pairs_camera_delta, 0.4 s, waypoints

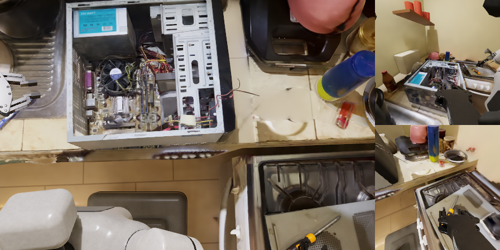R 312 298 804, 23 -35 91, 92 37 -9, 44. L -318 -73 675, 85 -20 48, 31 94 -17, 23. Camera 928, 1 -18 -98

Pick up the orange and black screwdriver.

R: position x=+4 y=+24 z=+47 rotation rx=-1.1 ry=+2.4 rz=+31.6 grip=+1 | L: rotation rx=+0.3 ry=+0.2 rz=+0.4 grip=+1
